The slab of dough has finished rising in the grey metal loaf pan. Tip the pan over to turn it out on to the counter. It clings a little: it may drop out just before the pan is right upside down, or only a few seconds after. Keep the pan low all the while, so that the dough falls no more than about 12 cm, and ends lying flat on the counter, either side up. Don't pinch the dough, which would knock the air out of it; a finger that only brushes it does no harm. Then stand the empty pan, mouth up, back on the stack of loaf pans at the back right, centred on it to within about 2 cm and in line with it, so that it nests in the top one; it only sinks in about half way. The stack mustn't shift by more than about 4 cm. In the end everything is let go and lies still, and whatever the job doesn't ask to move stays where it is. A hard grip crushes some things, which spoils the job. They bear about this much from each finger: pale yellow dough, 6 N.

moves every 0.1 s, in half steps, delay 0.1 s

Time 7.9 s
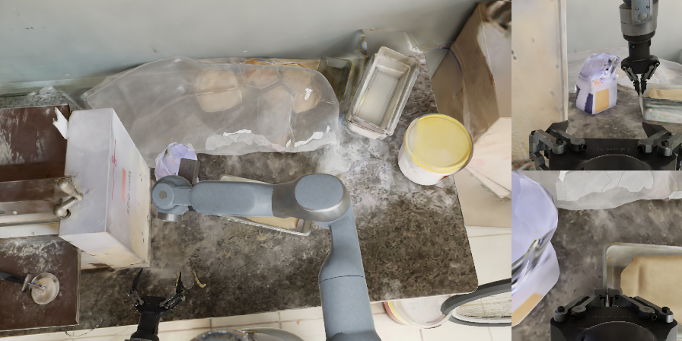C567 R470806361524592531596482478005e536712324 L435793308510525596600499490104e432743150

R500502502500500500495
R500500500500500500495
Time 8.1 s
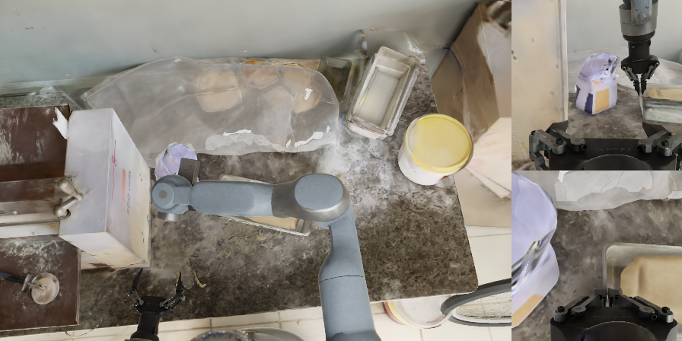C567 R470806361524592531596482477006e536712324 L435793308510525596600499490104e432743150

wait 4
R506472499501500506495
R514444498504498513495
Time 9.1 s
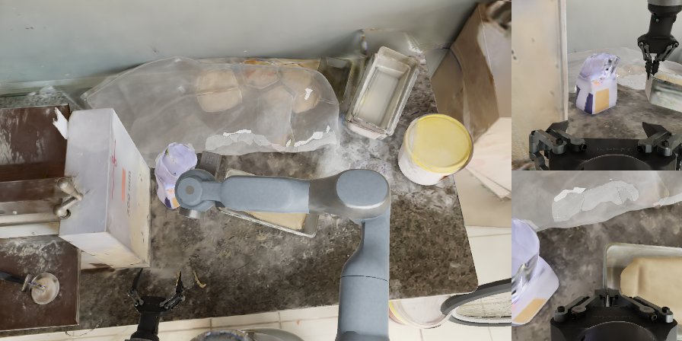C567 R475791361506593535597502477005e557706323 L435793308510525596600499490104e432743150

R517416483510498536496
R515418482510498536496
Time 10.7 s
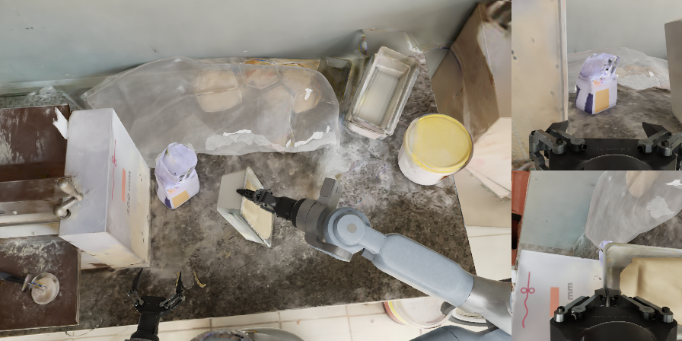C567 R487749344421542545545589494005e624719266 L435793308510525596600499490104e432743150

R528486478506498536496
R531490475504496535496
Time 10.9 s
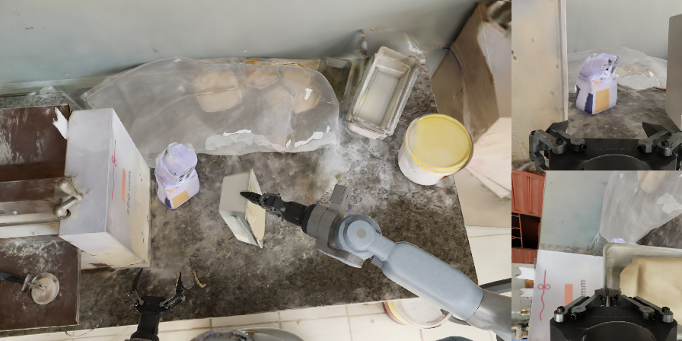C567 R489747342416530544533595497005e627717258 L435793308510525596600499490104e432743150

R539498476502498535496
R544502481502500535496
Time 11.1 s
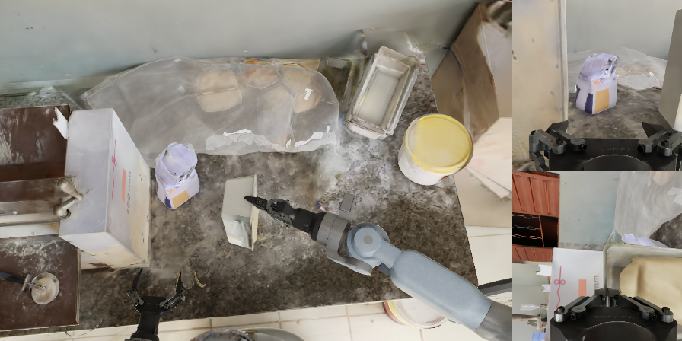C567 R492746339412518543519598499005e629714252 L435793308510525596600499490104e432743150

R548510480502500535496
R552512481504500535496
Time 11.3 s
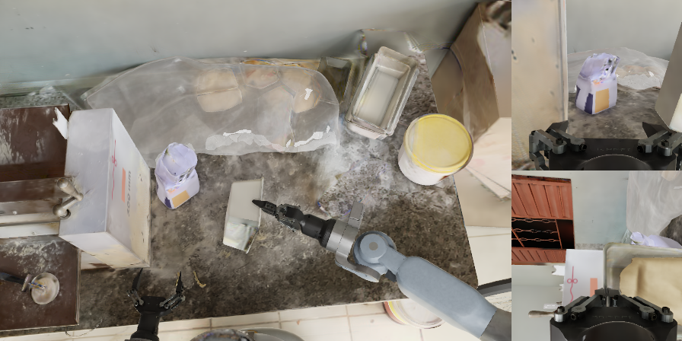C567 R496746336410506543506600500005e630711249 L435793308510525596600499490104e432743150

R563518489501500518514
R570518496499500504513
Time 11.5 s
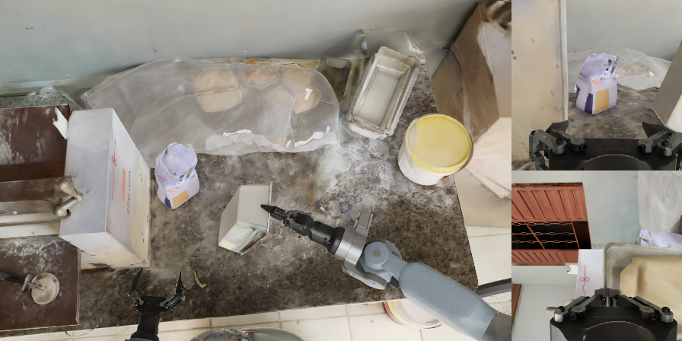C567 R502748334410496543495600500005e630710247 L435793308510525596600499490104e432743150

R575510501502502498511
R551514501
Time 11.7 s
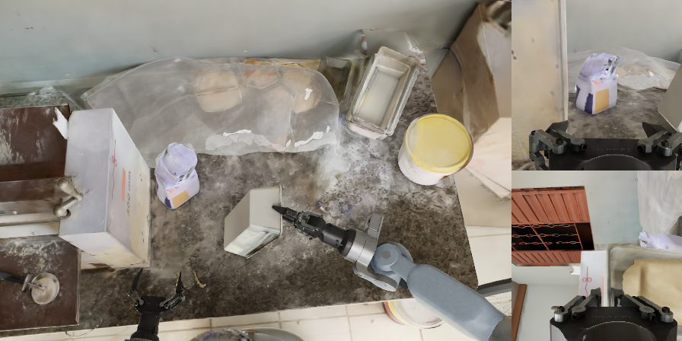C567 R509749334410494543494600500016e630706245 L435793308510525596600499490104e432743150

R549520500500500498508
R558526496500498500507
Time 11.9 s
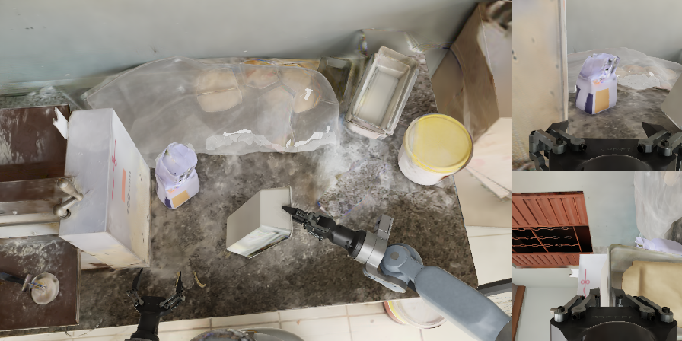C567 R514750333410494543494600501018e630703243 L435793308510525596600499490104e432743150

R563532501500502498505
R559538500500502498509
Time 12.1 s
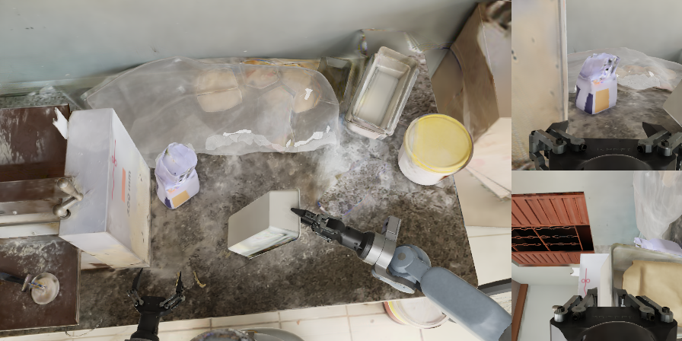C567 R520752333410494543493600501023e630702242 L435793308510525596600499490104e432743150

R559540498498500498508
R557540500498500498506
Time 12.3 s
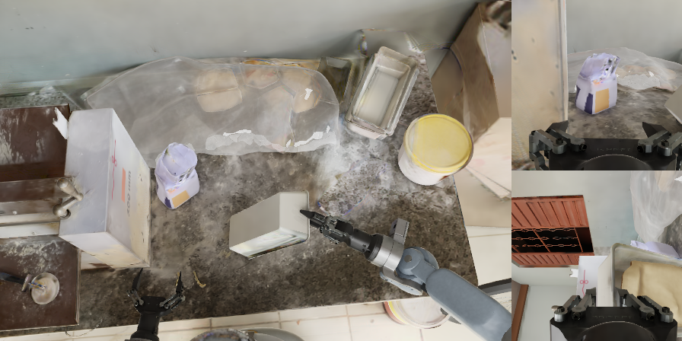C567 R525756332410493543493600501028e630701242 L435793308510525596600499490104e432743150

R555542499500500498511
R555546499500500498509
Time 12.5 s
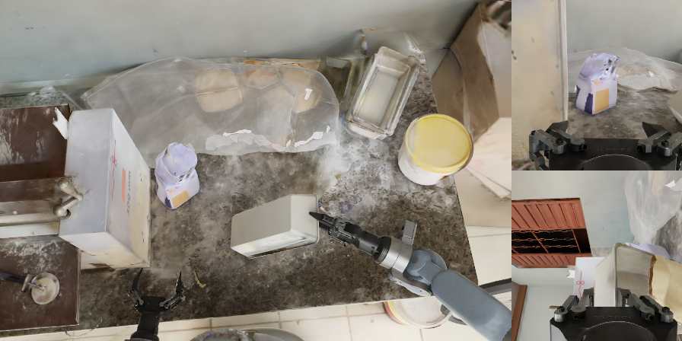C567 R531759332410493543493600501033e630701242 L435793308510525596600499490104e432743150

R549546500498502498506
R547550500498502498513
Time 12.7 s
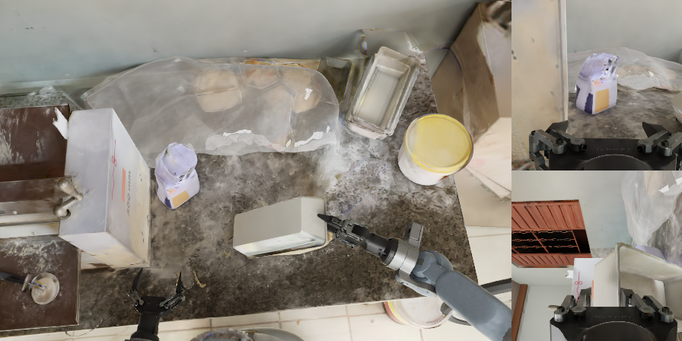C567 R536763332410493543493600501040e630702242 L435793308510525596600499490104e432743150

R547556498500500498511
R541552499498500498508
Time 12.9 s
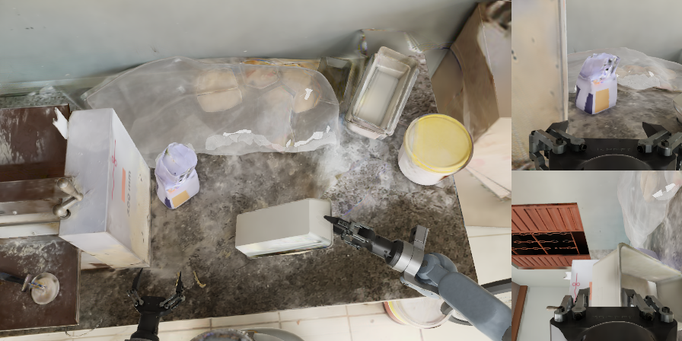C567 R541768331410493543493600501047e630704243 L435793308510525596600499490104e432743150

R534546502498500498516
R526540500500500498514
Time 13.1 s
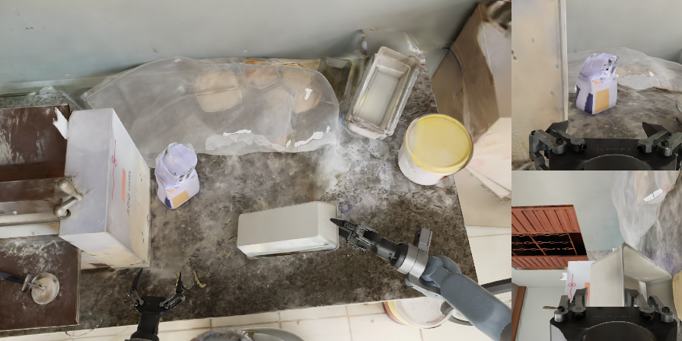C567 R544772331410493543493600501053e630706244 L435793308510525596600499490104e432743150

R524540500498500498510
R520532501
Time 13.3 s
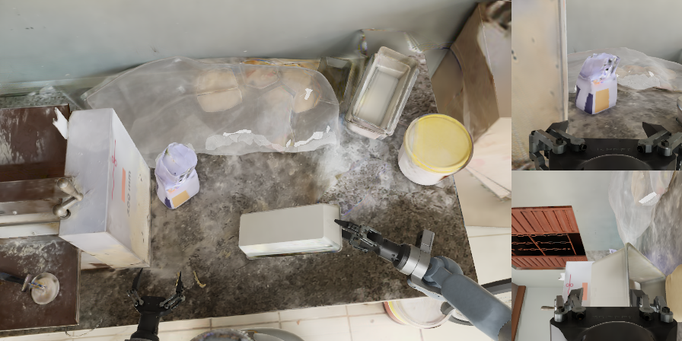C567 R547776331410494543493600501064e630708245 L435793308510525596600499490104e432743150

R516524501
R510520500500500498510
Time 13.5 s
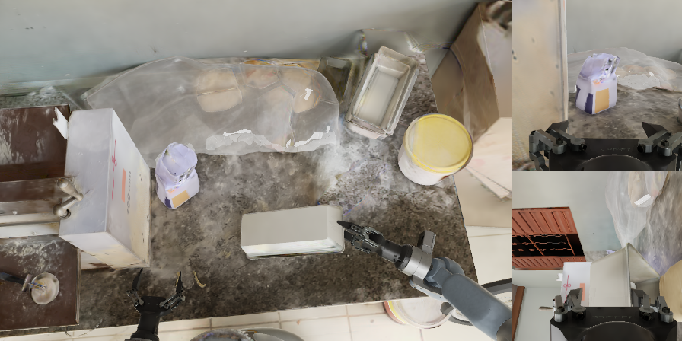C567 R549779331410494543494600501065e630710246 L435793308510525596600499490104e432743150

R508518499500500498510
R506516501500500498507
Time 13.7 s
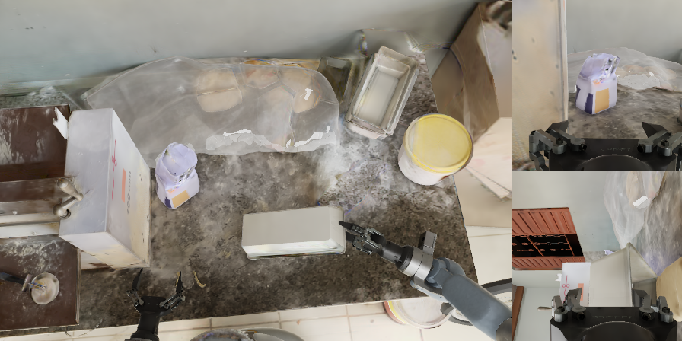C567 R550780331410494543494600501071e630711246 L435793308510525596600499490104e432743150

R506516501
R506516501
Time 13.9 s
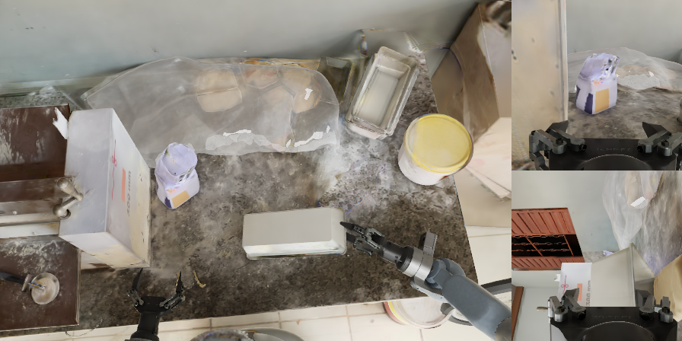C567 R550781331410494544494600501075e630712247 L435793308510525596600499490104e432743150

R506516499
R506512501
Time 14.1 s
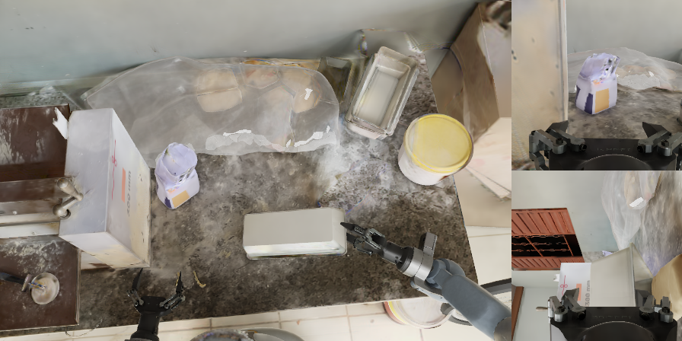C567 R551783331410494544494600501075e630712247 L435793308510525596600499490104e432743150

R504508501e499510494
R502504500e499508494
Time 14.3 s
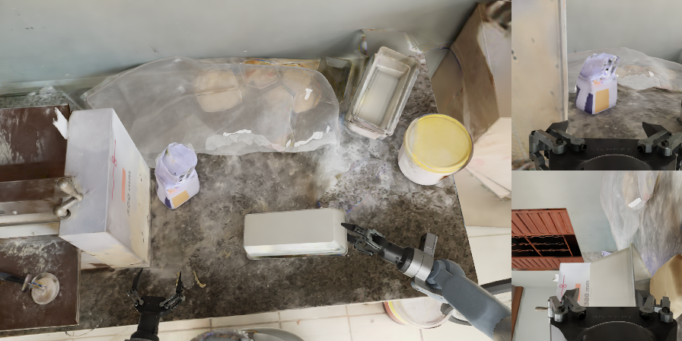C567 R551783331410494544494600501075e630713247 L435793308510525596600499490104e432743150

R500504500
R500504500
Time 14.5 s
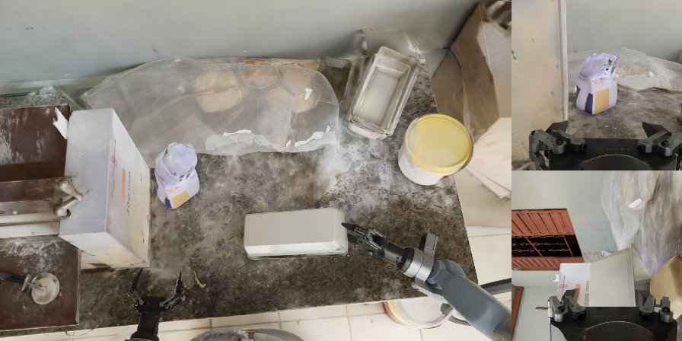C567 R551783331410494544494600501075e630714246 L435793308510525596600499490104e432743150

hold
hold
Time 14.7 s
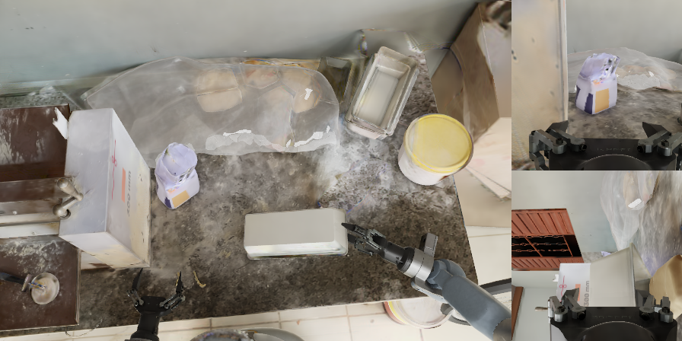C567 R551784331410494544494600501075e630714246 L435793308510525596600499490104e432743150

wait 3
R471472501500498500484
R443444500500498498484
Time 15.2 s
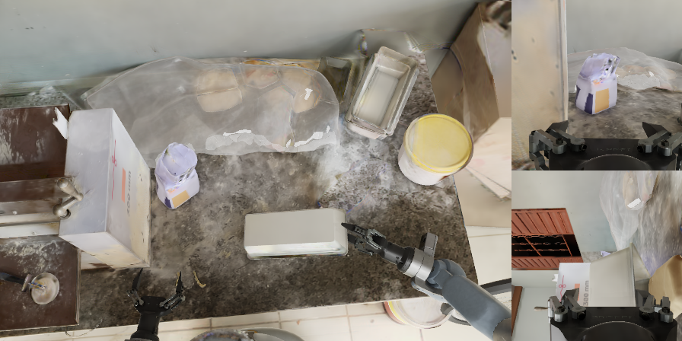C567 R551784331410495543495600500073e630713246 L435793308510525596600499490104e432743150

R433418503502498502476
R439418500502498502484
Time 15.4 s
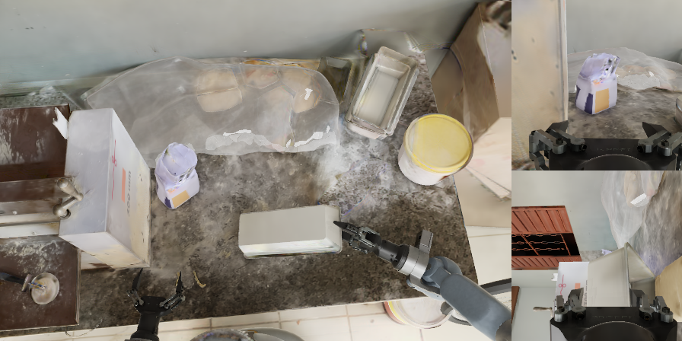C567 R545778332410496543496600500060e630709245 L435793308510525596600499490104e432743150

R437424501502500502480
R433426503502500502487
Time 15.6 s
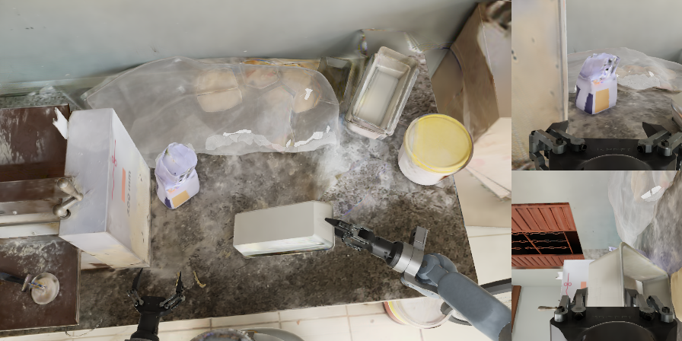C567 R539771332410496543496600500047e630705244 L435793308510525596600499490104e432743150

R425428499502498502484
R422430503502498500490
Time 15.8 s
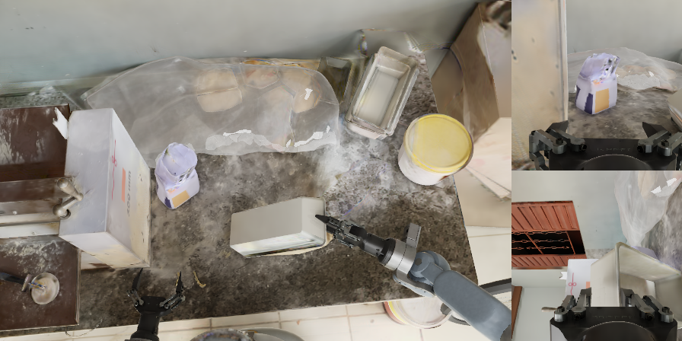C567 R533764332410496543496600500037e630703243 L435793308510525596600499490104e432743150

R416436502502498502486
R413438501502500502490
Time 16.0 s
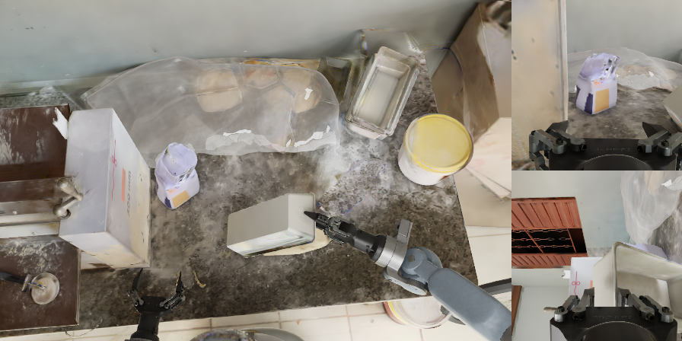C567 R525758333410496543496600500029e630702243 L435793308510525596600499490104e432743150

R423452501502500502487
R437462499502498502491
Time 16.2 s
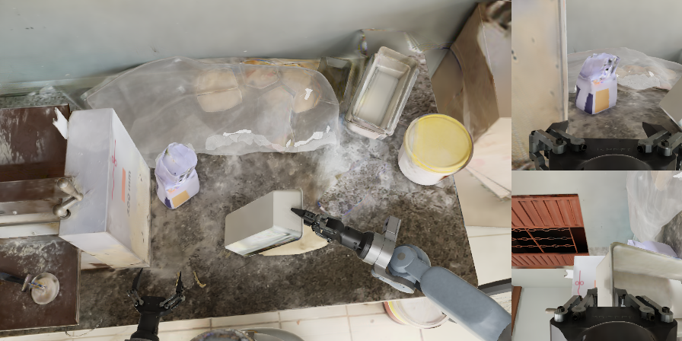C567 R517753334410496543496600500021e630703243 L435793308510525596600499490104e432743150

R453476500502498502495
R463478502
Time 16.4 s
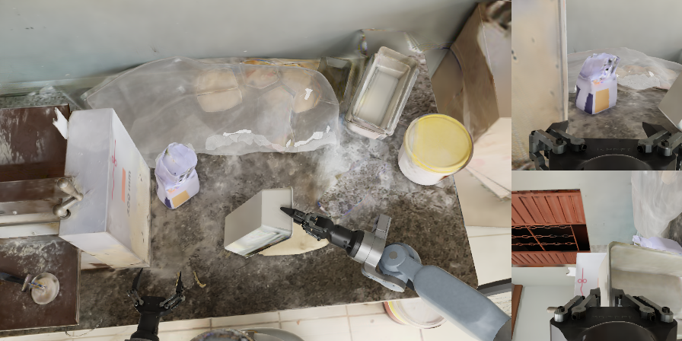C567 R511751334410496543496600500015e630705244 L435793308510525596600499490104e432743150

R473484501
R477488502500502500485
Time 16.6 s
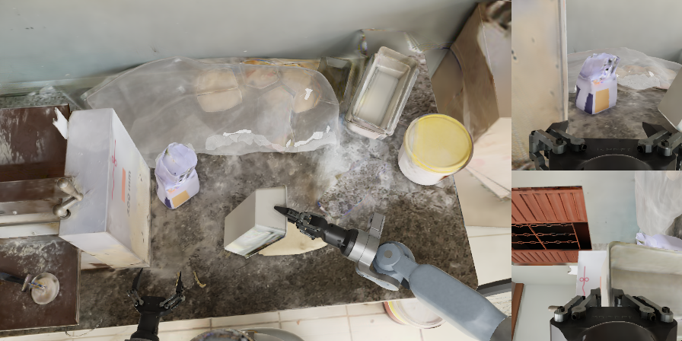C567 R508749334409495542495600500015e630707245 L435793308510525596600499490104e432743150

R479490503500502500485
R482490499502500502492
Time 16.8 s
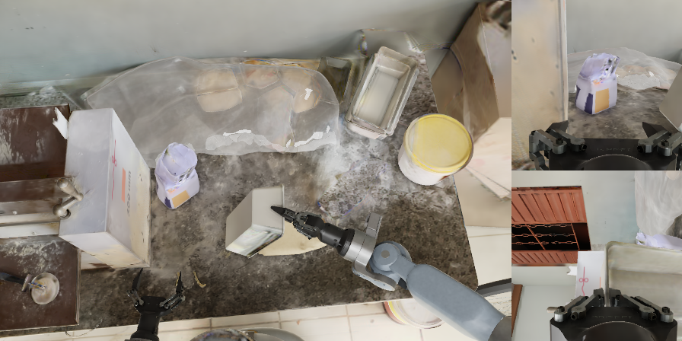C567 R506749334410496543496600500006e630708245 L435793308510525596600499490104e432743150

R486494500
R486494500
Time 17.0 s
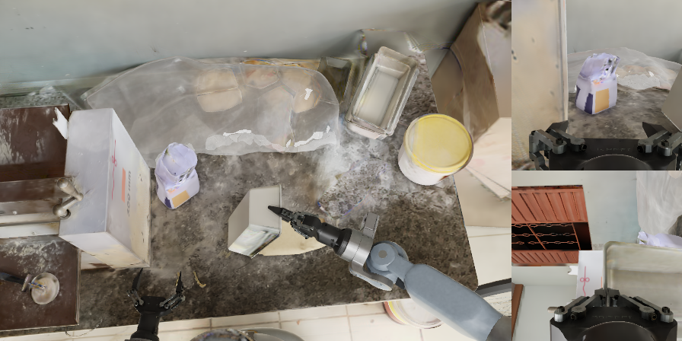C567 R504748334410495543495600501005e630709246 L435793308510525596600499490104e432743150

R486492502
R486492502
